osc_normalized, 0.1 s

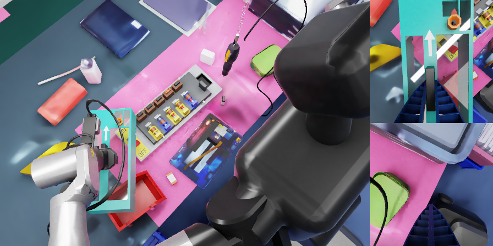R 157 -458 109, 9 -17 -98, -90 -44 -1, 0. L 390 302 213, 19 -25 -95, -69 -72 5, 14. Camera 62 298 1150, 23 -24 -94, -73 -69 0

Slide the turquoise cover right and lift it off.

[-0.013, -0.048, -0.032, -0.090, -0.027, 0.127, 1.00, -0.016, 0.164, -0.015, -0.001, 0.003, 0.118, 1.00]
